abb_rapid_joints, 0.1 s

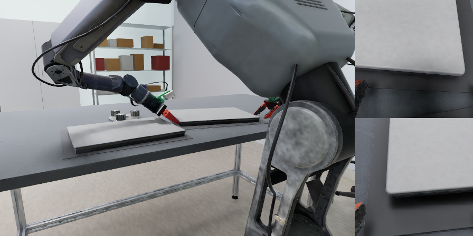R joints -20 93 -72 -95 30 40, 201 -384 26, 24 78 -58, 94 -34 -7, 93. L joints -6 147 -76 -3 38 48, 317 8 26, -20 -75 -63, -97 22 5, 93. Camera -509 451 254, 85 -48 -23, -49 -87 0
T_ROB_R: MoveAbsJ [-20.0,93.2,-72.5,-95.1,30.3,40.3], vmax, fine, tool0;
T_ROB_R: g_MoveTo 93.0;
T_ROB_L: MoveAbsJ [-5.9,146.8,-76.0,-3.0,38.4,48.2], vmax, fine, tool0;
T_ROB_L: g_MoveTo 93.1;

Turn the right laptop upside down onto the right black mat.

T_ROB_R: MoveAbsJ [-19.5,94.4,-73.1,-95.9,30.1,41.2], vmax, fine, tool0;
T_ROB_R: g_MoveTo 93.8;
T_ROB_L: MoveAbsJ [-5.6,147.5,-76.7,-3.6,38.5,48.1], vmax, fine, tool0;
T_ROB_L: g_MoveTo 93.6;
